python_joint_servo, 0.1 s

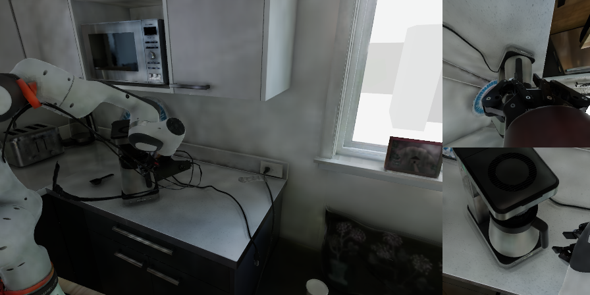R joints -49 -8 22 -135 53 114 -121, 494 -66 196, 29 62 -73, -90 43 0, 47. Camera -311 -723 696, 86 35 -37, 37 -93 -2
arm.servo_j([-0.850, -0.141, 0.387, -2.348, 0.925, 1.994, -2.106])
arm.gripper.move(0.047)

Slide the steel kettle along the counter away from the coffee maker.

arm.servo_j([-0.833, -0.074, 0.408, -2.311, 0.924, 2.019, -2.120])
arm.gripper.move(0.046)
